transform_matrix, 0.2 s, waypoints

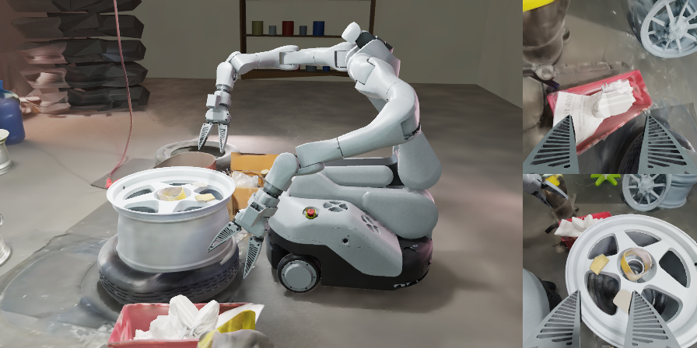R 570 39 531, 10 55 -83, 98 -18 0, 84. L 378 626 369, 49 24 -84, 87 -24 44, 118. Camera 109 1775 1073, 14 -93 -34, -99 -15 0
right matrix: 0.145 0.984 0.100 0.570 0.817 -0.176 0.549 0.039 0.558 0.002 -0.830 0.531; gripper: 0.084
left matrix: 0.097 0.866 0.490 0.378 0.941 -0.240 0.238 0.626 0.324 0.438 -0.839 0.369; gripper: 0.118

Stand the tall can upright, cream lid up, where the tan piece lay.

right matrix: 0.143 0.985 0.099 0.570 0.816 -0.174 0.551 0.038 0.560 0.002 -0.828 0.532; gripper: 0.086
left matrix: 0.096 0.867 0.489 0.378 0.941 -0.239 0.239 0.625 0.324 0.437 -0.839 0.369; gripper: 0.120
